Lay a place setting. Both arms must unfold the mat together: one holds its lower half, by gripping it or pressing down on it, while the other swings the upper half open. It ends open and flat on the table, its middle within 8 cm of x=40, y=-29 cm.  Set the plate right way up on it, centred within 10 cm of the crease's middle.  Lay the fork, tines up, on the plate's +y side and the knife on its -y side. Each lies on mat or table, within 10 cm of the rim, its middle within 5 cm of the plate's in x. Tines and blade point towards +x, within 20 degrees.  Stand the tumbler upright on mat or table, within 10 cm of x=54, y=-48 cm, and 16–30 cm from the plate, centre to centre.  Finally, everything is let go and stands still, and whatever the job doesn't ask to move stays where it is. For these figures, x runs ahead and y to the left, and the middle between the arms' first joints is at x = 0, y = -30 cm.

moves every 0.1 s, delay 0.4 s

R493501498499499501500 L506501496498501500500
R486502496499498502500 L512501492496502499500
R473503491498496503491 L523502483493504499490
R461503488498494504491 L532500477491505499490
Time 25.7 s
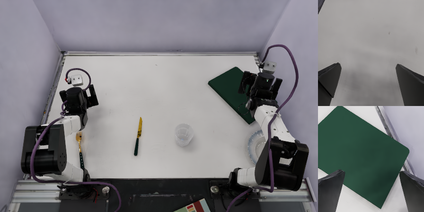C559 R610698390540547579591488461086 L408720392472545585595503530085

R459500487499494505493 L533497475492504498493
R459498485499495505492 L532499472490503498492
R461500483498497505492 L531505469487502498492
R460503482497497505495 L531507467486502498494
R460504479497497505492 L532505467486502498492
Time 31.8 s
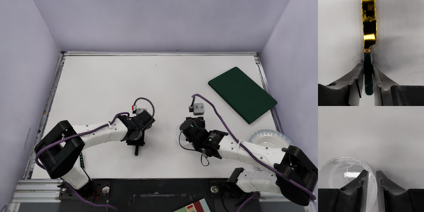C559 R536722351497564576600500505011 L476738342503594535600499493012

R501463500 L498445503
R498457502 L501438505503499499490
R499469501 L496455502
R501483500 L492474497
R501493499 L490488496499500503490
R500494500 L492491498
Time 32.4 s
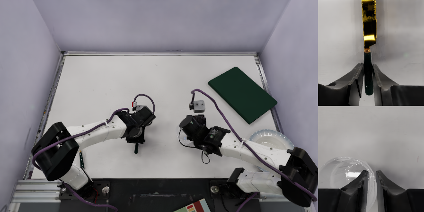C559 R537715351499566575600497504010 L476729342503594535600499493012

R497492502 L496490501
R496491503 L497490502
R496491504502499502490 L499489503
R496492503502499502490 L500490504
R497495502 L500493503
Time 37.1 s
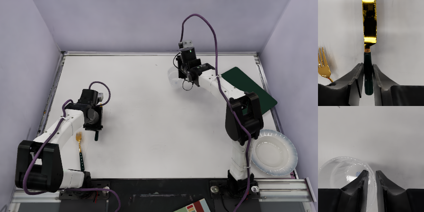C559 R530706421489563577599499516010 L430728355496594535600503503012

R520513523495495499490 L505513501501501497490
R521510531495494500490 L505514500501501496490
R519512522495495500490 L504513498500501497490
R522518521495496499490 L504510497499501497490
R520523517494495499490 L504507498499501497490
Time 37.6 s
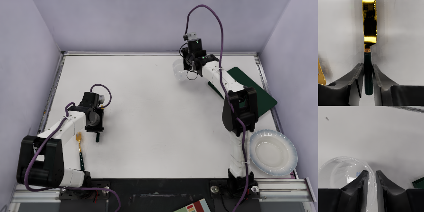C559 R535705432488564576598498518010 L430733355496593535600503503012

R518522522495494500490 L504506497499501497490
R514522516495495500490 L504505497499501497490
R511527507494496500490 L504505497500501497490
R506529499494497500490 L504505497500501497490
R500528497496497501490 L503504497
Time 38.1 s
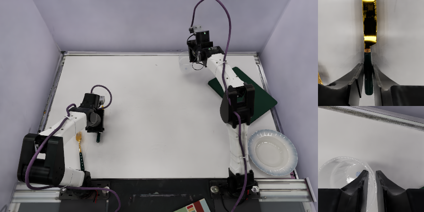C559 R543706445485563576598497521010 L430735356497593536600503503012

R499528498497497501490 L502501499
R499529498497497501490
R500522498498497501490
R500518500499498502490
R500520500
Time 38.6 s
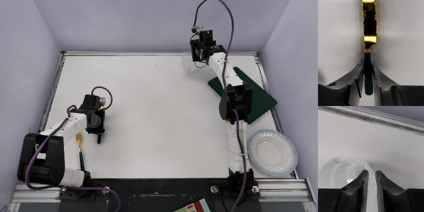C559 R547711449484565574597497523010 L431737355499593536600500502012

R500520499
R501521499
R501520498
R501517498498499501490
R501513499
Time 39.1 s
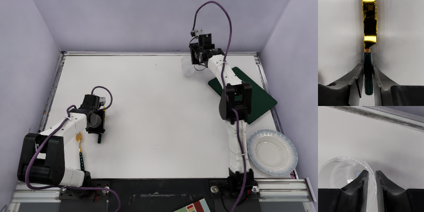C559 R546716449484566574597497524010 L431737355500593536600499502012

R501512499498499501536 L499499500500499500540
R501512498498499501536 L499499500500499500540
R501512498498499501532 L499499500500499500538
R501513497497499501500 L500499500500500500506
R502514496496499501500
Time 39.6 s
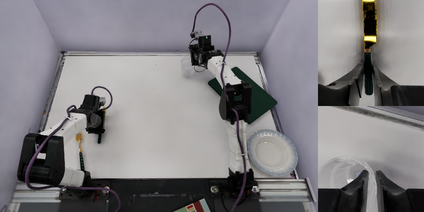C559 R546717449484565574597497524012 L431737355500593536600499502014

R502512496497499500500
R502511497497500500500
R501510497
R499505499
hold
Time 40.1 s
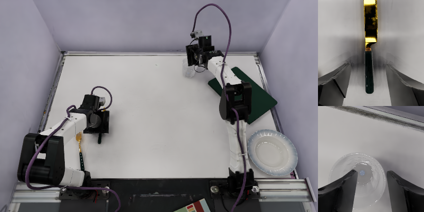C559 R546718450482565574597499525045 L431737355500593536600499502054

hold
hold
hold
R500494497 L499492500
R501488495 L499484500
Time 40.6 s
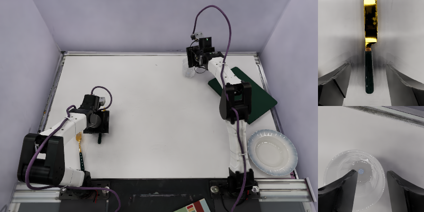C559 R547721449482566573597499525045 L431737355500593536600499502054

R503473490 L499463500501501501500
R504457486 L501444502502502502500
R508442482 L511451499505507507505
R511427481503500501500 L522468493505511512505
R509429487505500501500 L519493486501510511500
R508436491506500501500 L513502488499506510500
R520454492504502500493 L510504492502504512500
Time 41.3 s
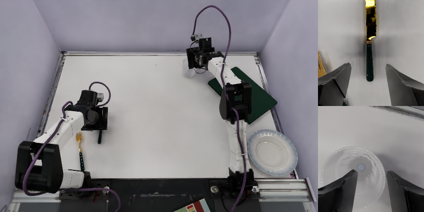C559 R547722447482569570597499525045 L431729355500593538600499502054

R533469488501504500493 L519504492506506515500
R535474489501504500495 L522505492506507513500
R542478489501505500493 L522504494509507513508
R542481489502505500494 L520502498511506514508
R533483490502503500495 L518501500511504513506
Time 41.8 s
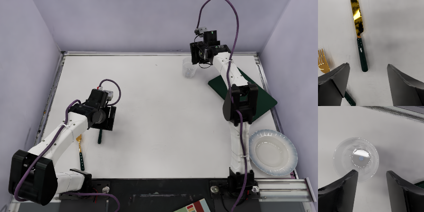C559 R549709443482569570597500525044 L438720355496590544599509489058

R535484492502503500493 L524501500512506513500
R537482495503504500494 L523503500512506514500
R532481495504503500500 L519504501511505513500
R536483494503504499494 L523503500512506514507
R538482495503504499494 L523502501513506514507
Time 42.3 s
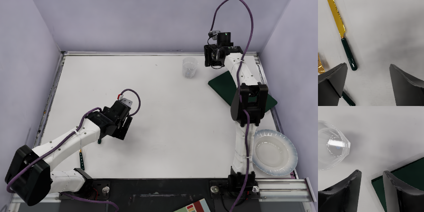C559 R566712439488574566599501516032 L450720350491585553592527472065

R532479497504503499500 L522501502512505513505
R536483495503503499495 L527499502513507513500
R538487493502504499495 L529495504515507512500
R532488493502503499500 L528493505515506510500
R535491492501504499495 L531494503515508511505
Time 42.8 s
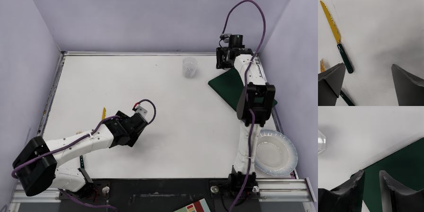C559 R579716437492576564599501510022 L458721348487578561583543464072

R537492492501504499500 L531494503516508511505
R531492493 L529493504515507510500
R535496493499503500500 L531494502515509511500
R538500492498503500500 L531493502515510512500
R532501493498503500500 L529493502514509511500
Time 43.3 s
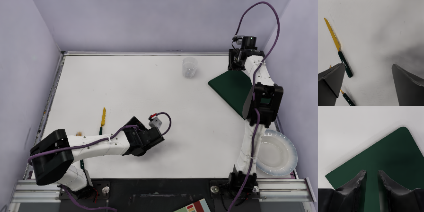C559 R595717435498577564600501503015 L469722345484569571567560457074

R535504494498503500495 L532494500514511513500
R537506494497504499495 L532493500515511514500
R532503497498503499500 L529493500514510513500
R535504496498503499500 L531494499515512514506
R538504494497504500500 L532493499515512514506
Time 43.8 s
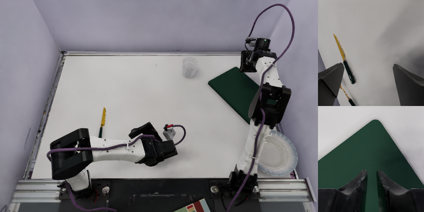C559 R609719433502578562600501496012 L480723343487559580553572455076

R533502495498503500500 L530493499515511513500
R535505494497503500500 L534493497515512514500
R532508492497503500500 L533493497515512514500
R528507494497502500500 L531493497514511513500
R520509495 L530493497514511512500
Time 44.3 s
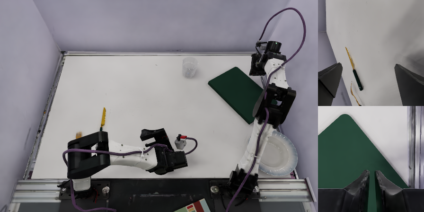C559 R623723431506580559599500490007 L491723342491549587534583457081

R512509497 L527493497513510511500
R506507498500500500500 L526493497513509510500
R504506500 L524494497512508508500
R504507500 L521494497511506507500
R503507500 L518494497510505506500
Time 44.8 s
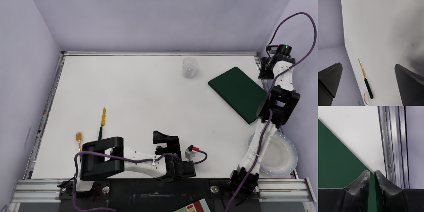C559 R635728429509582556599500484007 L500723340497540592517590461081

R503507500 L516495497509504505500
R502508501 L515496496509504505500
R502507501 L515496496508504504500
R502506501 L513497496508503504500
R502505501 L509497496507502503500
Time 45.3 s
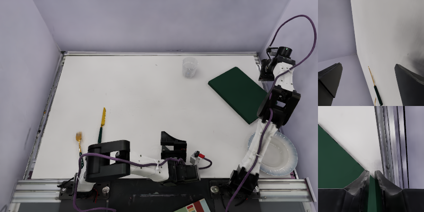C559 R636731428509583555599500484007 L508722340504533594503594467081

R502503501 L506498497506501502500
R502501501 L504499497506500501500
R502500501 L503499497505499501500
L501500496505499501500
L501500497504499501500
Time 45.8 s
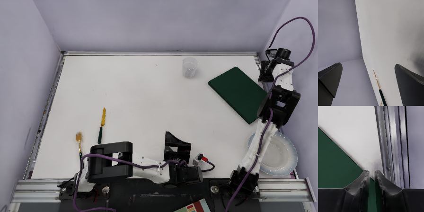C559 R636733428509583555599500484007 L511722339507530595498595470081

L501499498503500500500
L501498500
L501498500
hold
hold
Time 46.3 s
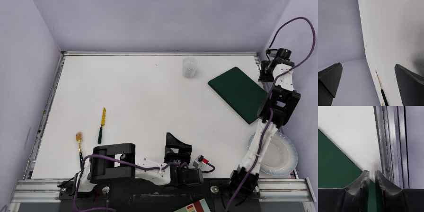C559 R637733429509582556599500484007 L512722339507527596496596473081

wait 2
R499503500
R499506499
R499509499
R499512500
R499510500499500500500
R499512498498500500500
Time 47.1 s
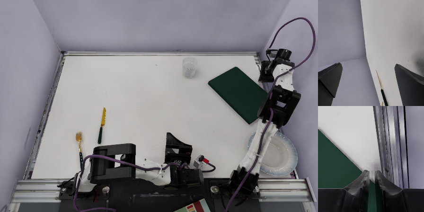C559 R637734429509582556599500485007 L512721339507525597498597475081

R496513495497502500500
R494514493496504501500
R487513486494509501500
R483512478492515502500
R476511470489522503500
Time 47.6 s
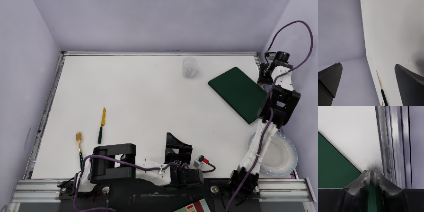C559 R637737428508583555599500485007 L512721338507525597498597475081

R469510463485526504500
R464511457482529506505
R462512453481530507505
R462510452481531508521
R462509450481531508518
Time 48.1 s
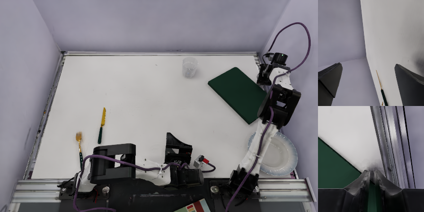C559 R636737426516581556596499474007 L512721338507525597498597475081

R463508450481531508530
R465507448481532507519
R466507448482532507529
R467506447483533507518
R467506447483533507527
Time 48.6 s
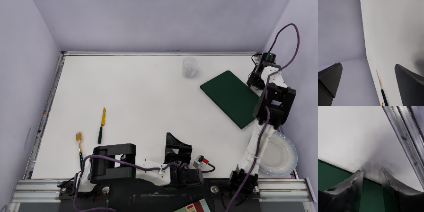C559 R626737419527587542584500446030 L512721338507525597497597475081

R468505447484533506516
R466505448484530506515
R465505447484527506505
R464504448485523507500
R463504449486519507500
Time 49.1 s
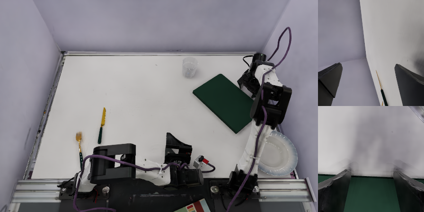C559 R617738411531591526562502421071 L512722338507526596497597475081

R461504451486516508500
R460501454487514508500
R459499456487513508500
R458499457488513508500
R457498459489512508500
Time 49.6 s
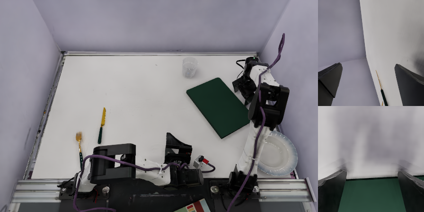C559 R608738402530595513540500408080 L512722338507526596497597475081

R456497460489511507500
R456497461489511506500
R457497463490511505500
R459495464491511503500
R460495465491510502500
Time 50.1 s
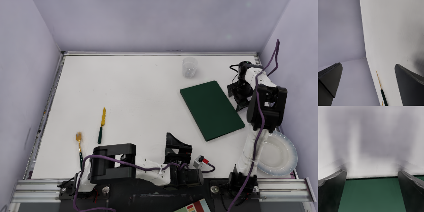C559 R598738394524597506528499404080 L512722338507526596497597475081

R460494468492510502500
R461493471493510501500
R462495475495509501500
R463494479496508501500
R463495482496506501500
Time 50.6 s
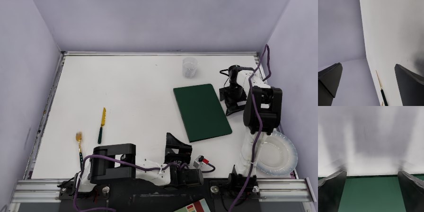C559 R584738387519598500517497402080 L512722338507526596497597475081

R465495485496505501500
R473494486496504500500
R478495487496504500500
R483496487496504499500
R485496488496503499500
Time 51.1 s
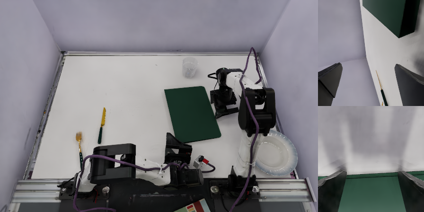C559 R572738384517599498511496401081 L512722338507526596497597475081

R485496488496502499500
R487496488496502499500
R488497488496502499500
R487496489496501499500
R486496489496501498500
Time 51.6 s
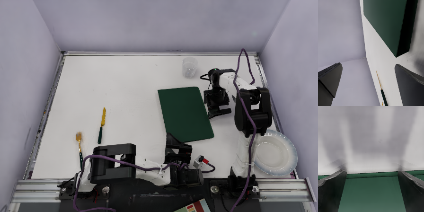C559 R563738383514599499509498400081 L512722338507526596497597475081

R487495489496501498500
R490495489496501498500
R494495490495501498500
R498495490495501498500
R499496490495501498500
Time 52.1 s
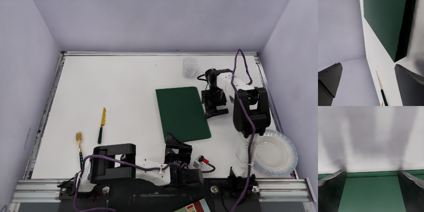C559 R560738383513599500508498400081 L512722338507526596497597475081

R500500500500500500500
hold
hold
R501500498
R501500497
R502500496
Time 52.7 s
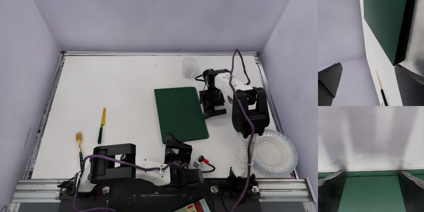C559 R557738383513599500509499400081 L512722338507526596497597475081

R501500496
R501500496
R502500496
R501500496
R501500497
R501500497
R501500498
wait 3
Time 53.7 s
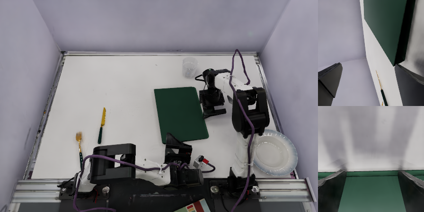C559 R557738383512599500509499400081 L512721338507526596497597475081

R503495501 L501503502500498500500
R506490501500500501500 L501506503500496500500
R507486503500498507500 L502510504500494501500
R507482505499497512500 L503514505500492500500
R506479508499496518500 L501521507501491501500
R503478512500495521500 L497524508501490502500
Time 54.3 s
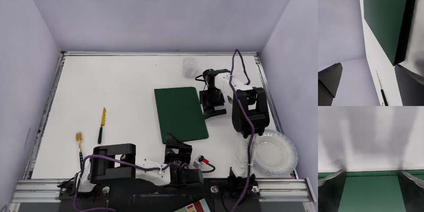C559 R557738383513599499509498400081 L512721338507526596497597475081

R499481510501494520500 L493519514501490503500
R496486507500493518500 L492513519502490502500
R494491504500494513500 L491508523502491501500
R494494504501496509500 L492508523503492501500
R495494505502497507500 L494508521503493501500
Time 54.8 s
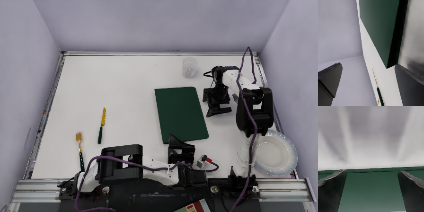C559 R561734384500600497510497401081 L515725338502527596499596473082

R497494506502498505500 L497509520503494501500
R498495506502499504500 L499508515503496501500
R500496506502499503500 L500507511502497501500
R500498504 L502506507503498502482
R500499503 L502505505503498502482
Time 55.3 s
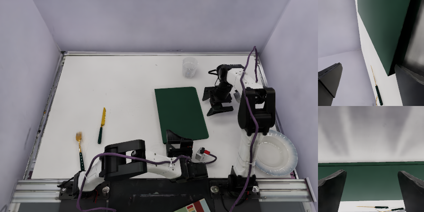C559 R560733384491599495514496401081 L512725344495528596501596472082

L503505504503498502465
L504504503503498502478
L504503502503498502463
L503503501504498503477
L502504501504497503462
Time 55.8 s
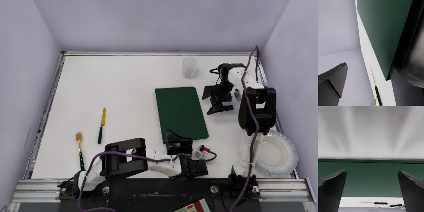C559 R560731385487599496516498401081 L512726346494528596503596473062

L502504501504497502477
L501504501504497502487
L500506500503498502500
L499507501504498499500
L499508502505497497500
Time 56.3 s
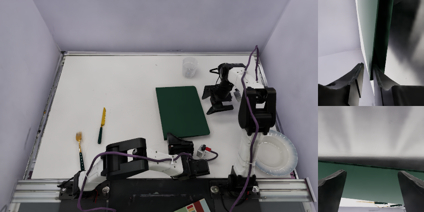C559 R560731385487599496516498401081 L513725346493528596502596472013

L498507503507496490497
L496508505509495484497
L494508506510494479497
L493506507511494475497
L496502508512494471497
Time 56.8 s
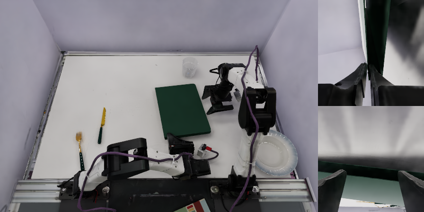C559 R560731385487599496516498401081 L513724346492526596504597475004

L497499509512494468497
L499495510511494468497
L499493511511494469497
L500492510508495476497
L500493509506495484497
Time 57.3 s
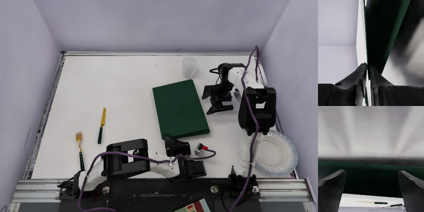C559 R560731385487599496516498401081 L510727346493518598521596484004

L501493508504496490497
L500494507503496493497
L499494507503497494497
L498495507503497495497
L498495506502497496497
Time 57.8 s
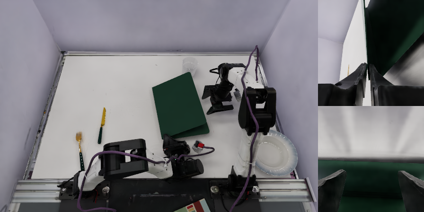C559 R560731385487599496516498401081 L510727347494512599544589492004

L498497504501498498497
L498499502
L500500500
hold
hold
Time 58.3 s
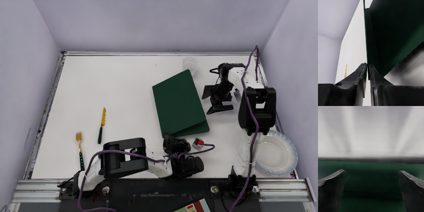C559 R560731385487599496516498401081 L510726349492510599550587495003

R491500502
R481500504500499500500 L500500500500500499498
R474508506500498500500 L499500500500500496498
R468517505499497500500 L499500500500500494498
R477523502 L498501499501500492498
R488523501 L497502499500500491498
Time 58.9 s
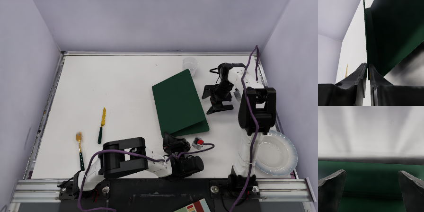C559 R560731385487599496516499401081 L510726349492510599549587495003

R499519499499502498500 L497504499500500492498
R505520495498502496500 L498503499500500492498
R507523493496501495500 L498503499500501495514
R509526491495501494500 L498503499499501497506
R508523491496501494500 L499504500499501496500
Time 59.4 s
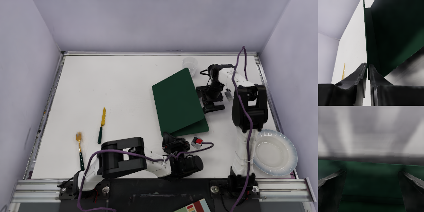C559 R551736387487599495520498402081 L509725349492510599555583496003

R507516490496501495500 L500502501500500494500
R507516490496501495500 L499501502501499488500
R508516489496501495500 L499500503501497482500
R508516489496501495500 L499500504502496476500
R507516489496501495500 L499500504502496473500
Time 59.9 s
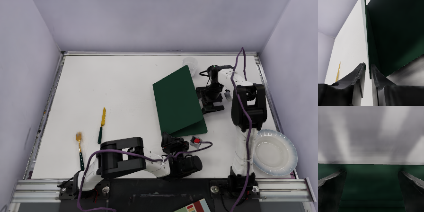C559 R551739388487599495519498402081 L509726349492510599560580497008

R507515489496501495500 L499499504502496472500
R507515489495501495500 L496500503502496472500
R508515489495501495500 L493501501502496472500
R508515489495501495500 L490503499502496473500
R508515489495501495500 L489505498502497473500
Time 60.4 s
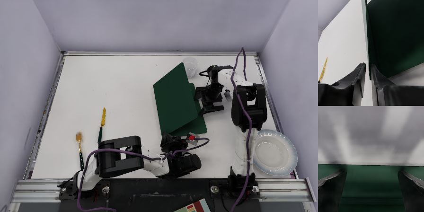C559 R551739388487599496519499402081 L509726350491510599577564500007

R508515489495501495500 L489506498502497473500
R508515489495501495500 L489506498502497472500
R508515489495501495500 L492506499502497472500
R508515489495501495500 L492505499502497470500
R508515489495501495500 L493506499502497470500
